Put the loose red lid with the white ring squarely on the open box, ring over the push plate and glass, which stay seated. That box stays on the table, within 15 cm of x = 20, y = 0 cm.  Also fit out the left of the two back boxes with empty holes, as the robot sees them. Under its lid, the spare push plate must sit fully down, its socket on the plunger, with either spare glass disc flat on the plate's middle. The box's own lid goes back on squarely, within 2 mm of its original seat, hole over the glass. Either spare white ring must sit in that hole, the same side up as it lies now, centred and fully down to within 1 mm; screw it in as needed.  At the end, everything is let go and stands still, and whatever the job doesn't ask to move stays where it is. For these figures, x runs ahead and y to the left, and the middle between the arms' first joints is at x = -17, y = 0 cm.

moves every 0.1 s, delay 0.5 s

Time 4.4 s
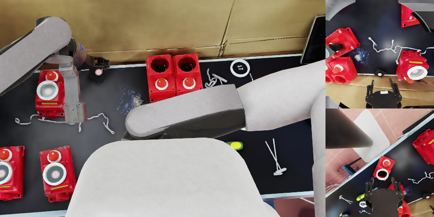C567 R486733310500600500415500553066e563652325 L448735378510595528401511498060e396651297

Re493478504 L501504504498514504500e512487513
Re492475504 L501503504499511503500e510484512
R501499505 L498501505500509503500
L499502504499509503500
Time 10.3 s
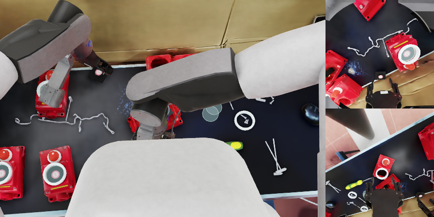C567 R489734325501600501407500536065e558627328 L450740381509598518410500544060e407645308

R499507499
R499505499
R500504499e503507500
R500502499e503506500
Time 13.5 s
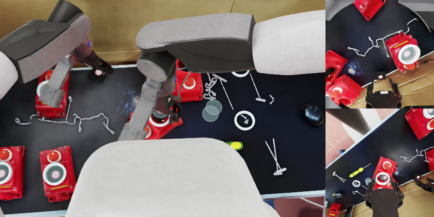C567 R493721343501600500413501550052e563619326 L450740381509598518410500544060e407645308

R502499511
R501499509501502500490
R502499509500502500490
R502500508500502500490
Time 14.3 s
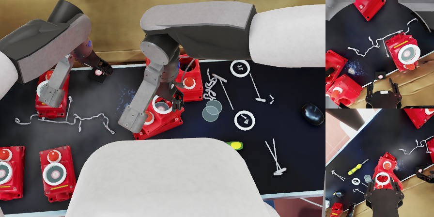C567 R495721349502600500416502554052e561617326 L450740381509598518410500544060e407645308

R500498502
R500499502
hold
hold
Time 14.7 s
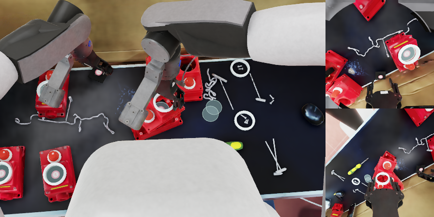C567 R495722350502600499417502555052e560616326 L450740381509598518410500544060e407645308

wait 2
R496503498
R491507496500501501490
R493507496
R497508497
R499510499
R500511498
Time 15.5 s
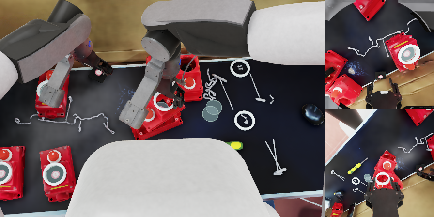C567 R495721351502600500417502555052e560616326 L450740381509598518410500544060e407645308

R501507498
R500506499
R500508500
R501509499
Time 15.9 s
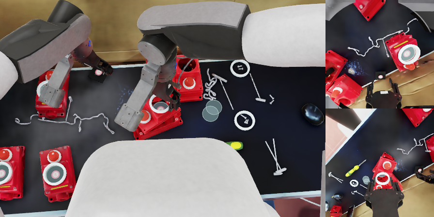C567 R493724350501600500417501556052e558618326 L450740381509598518410500544060e407645308

R501509499
R501506499
R501503499
hold
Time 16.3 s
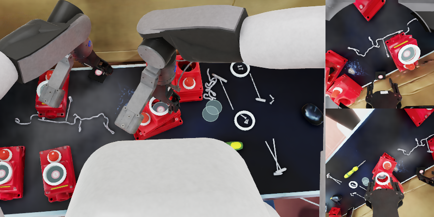C567 R492727350501600500417501556052e557619327 L450740381509598518410500544060e407645308

hold
hold
hold
hold
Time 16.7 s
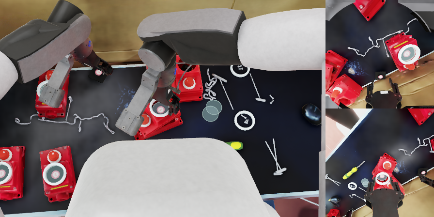C567 R493729350501600500417501556052e557621327 L450740381509598518410500544060e407645308

hold
R500502500
R500503499499500500490
R500505500
R500506500
R500505500
R500502500500503500490
R499501500500506500490
R499500499500507500490
R499500499500507500490
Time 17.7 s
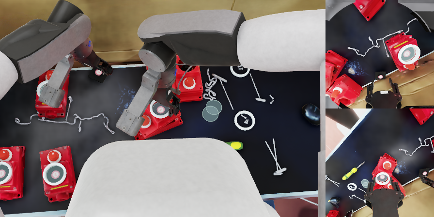C567 R493731350501600499417501556052e557622327 L450740381509598518410500544060e407645308

R499500499499506500490
R499500499499507501490
R499500500500507501490
R499500500500506500490
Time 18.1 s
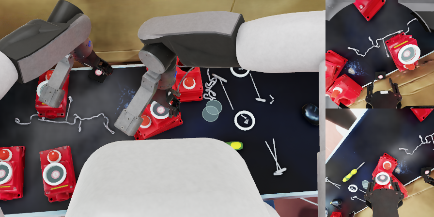C567 R493732350501600499421502562052e557623327 L450740381509598518410500544060e407645308

R499500499500503500490
Re503505501
Re503505501
hold
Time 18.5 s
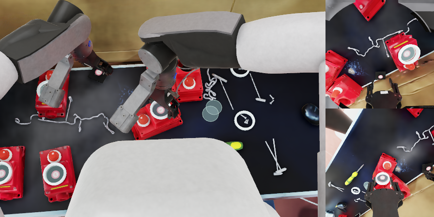C567 R493732350501600499427502568052e557624328 L450740381509598518410500544060e407645308

hold
hold
hold
hold
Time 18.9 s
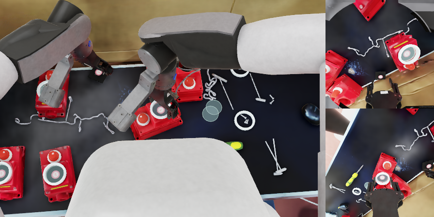C567 R493732350501600499430501571052e558625328 L450740381509598518410500544060e407645308

R500499501500501500490
R500501501
R500503501
R501502500
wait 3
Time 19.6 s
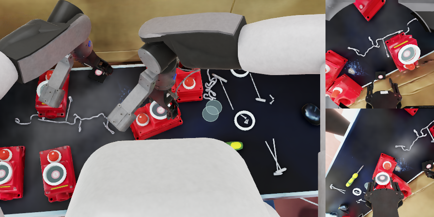C567 R493732350501600499430501571052e558625328 L450740381509598518410500544060e407645308

hold
R500501501500500500514
R500502500500500500510
R500502500500500500506
hold
R500489501500499500500
